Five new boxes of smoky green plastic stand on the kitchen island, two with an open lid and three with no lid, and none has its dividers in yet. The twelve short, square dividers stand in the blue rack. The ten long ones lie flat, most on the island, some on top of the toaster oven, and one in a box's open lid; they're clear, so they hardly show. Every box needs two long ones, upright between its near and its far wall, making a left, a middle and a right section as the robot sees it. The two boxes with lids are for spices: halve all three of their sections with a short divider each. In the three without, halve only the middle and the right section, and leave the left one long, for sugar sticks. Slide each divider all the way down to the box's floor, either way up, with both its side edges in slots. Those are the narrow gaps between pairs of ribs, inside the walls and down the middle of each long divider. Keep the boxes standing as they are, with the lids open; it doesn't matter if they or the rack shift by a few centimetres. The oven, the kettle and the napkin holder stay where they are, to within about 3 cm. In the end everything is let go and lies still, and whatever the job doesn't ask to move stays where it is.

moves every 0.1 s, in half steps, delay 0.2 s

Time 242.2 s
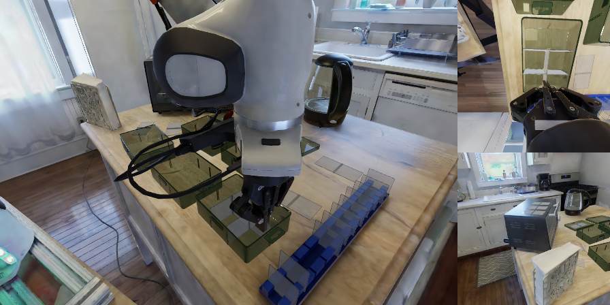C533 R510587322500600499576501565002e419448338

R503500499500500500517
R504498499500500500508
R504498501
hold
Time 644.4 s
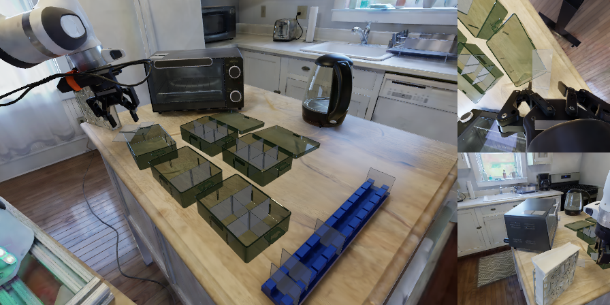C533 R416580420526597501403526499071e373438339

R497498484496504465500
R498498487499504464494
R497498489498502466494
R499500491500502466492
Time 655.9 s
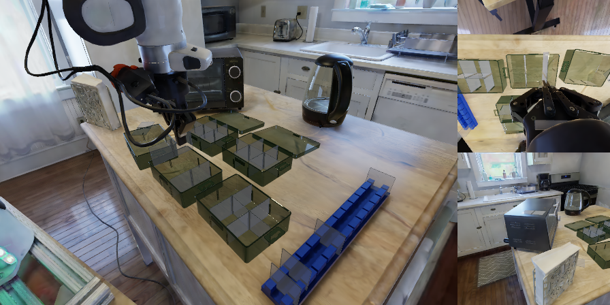C533 R468571375501600507436495577002e382436329

R516506509496498505498
R515508507
R513508504
R513508504
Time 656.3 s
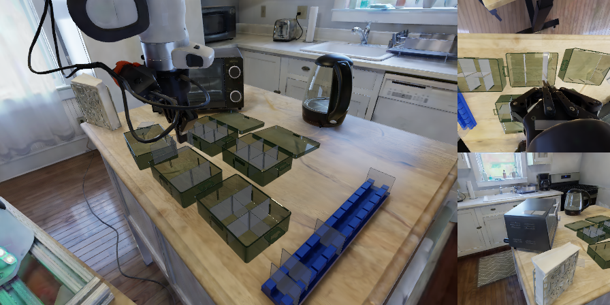C533 R468571375500600507436495577002e383436330

R512508502
R510506501
R506504500
hold
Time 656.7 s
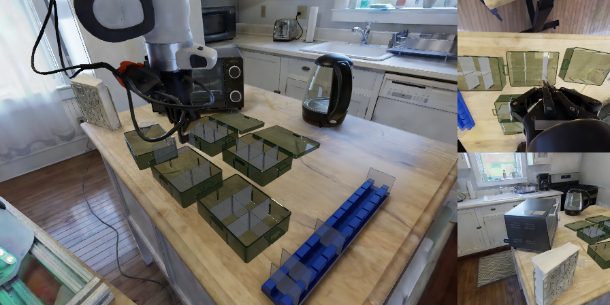C533 R470572376498600506435495576002e385436330

hold
R496496501
R496496499
R496496499
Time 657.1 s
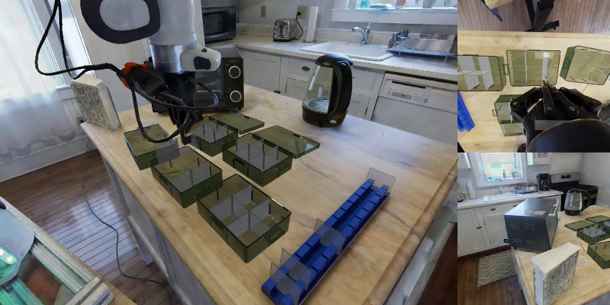C533 R470572376498600505436495576002e387437331

R497496497
R497496497
R497496497
R497496497
R497498497
R497498497
R497500497
R497502497
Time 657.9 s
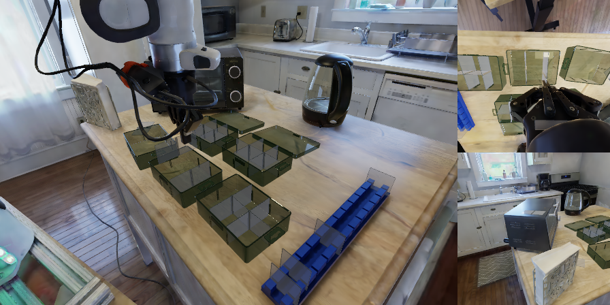C533 R470572376498600505436495576002e386437331

R496502499
hold
hold
hold
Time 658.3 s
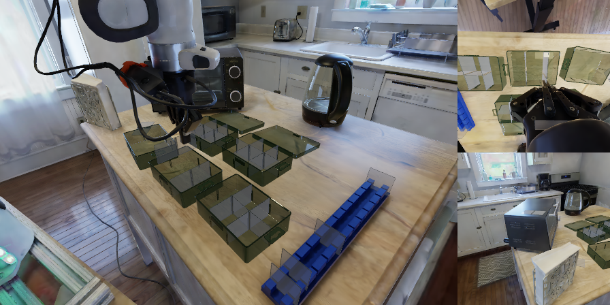C533 R470572376498600505436495576002e386437330

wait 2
R502504501
R503506503
R503506503
R503506503
R504506501
R504506501
R506506502
R506504502
R505504504
R503506503
R501504503
R501504503
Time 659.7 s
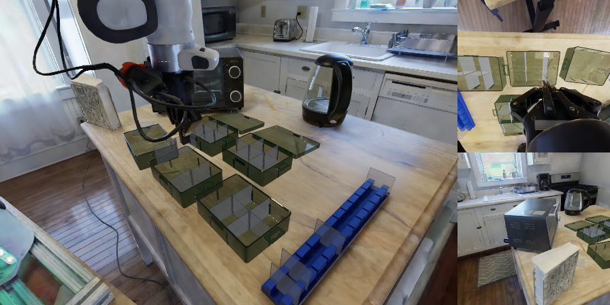C533 R470572376498600505435495576002e386437331

hold
hold
R502502501
R502504501
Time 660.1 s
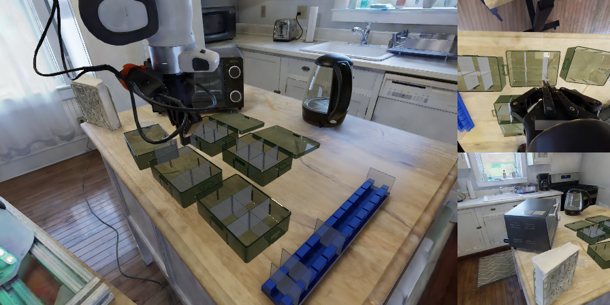C533 R470573376498600505435495576002e387437331

hold
hold
hold
hold
hold
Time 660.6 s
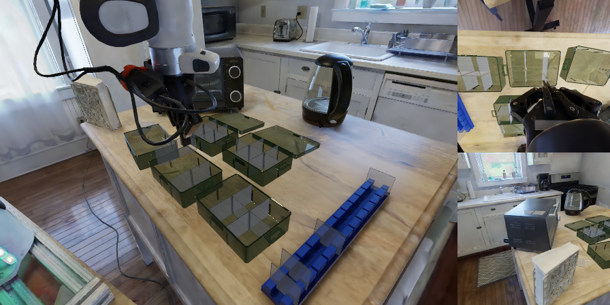C533 R470573376498600505436495576002e387437331

R502500501
R502504501
R502506501
R500508500
R500510500
R500510500
R501510498
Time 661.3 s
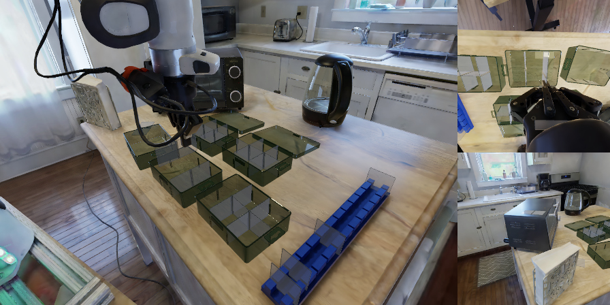C533 R470574376498600505436495576002e388437331

R499512497
R499512497
R497514497
R497510497
